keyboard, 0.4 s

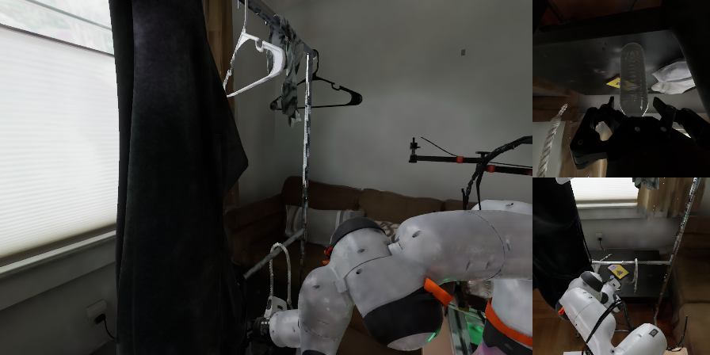R -79 698 657, -58 61 54, -69 -1 -73, 84. Camera 840, 0 19 98, 100 -1 0

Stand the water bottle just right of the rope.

> a1 x40
